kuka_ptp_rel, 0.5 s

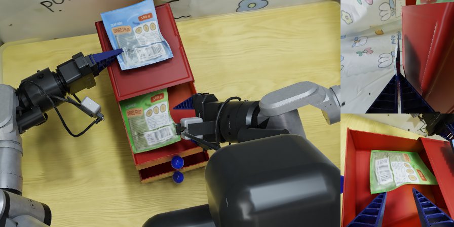R joints -74 -62 84 -136 -30 40 -66, 316 34 202, 32 69 -65, 93 -10 35, 51. L joints -40 49 -31 -55 -26 -68 108, 488 135 250, 26 -96 -6, 1 6 -100, 6. Camera 48 109 1266, 26 -6 -96, -21 -98 0

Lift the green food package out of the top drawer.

R: PTP_REL {A1 -8.64, A2 1.10, A3 5.52, A4 4.14, A5 -7.86, A6 -7.01, A7 -16.73}
R: GRIP(52.0)
L: PTP_REL {A1 -0.02, A2 -0.07, A3 -0.01, A4 0.14, A5 -0.02, A6 -0.07, A7 0.08}
L: GRIP(0.0)
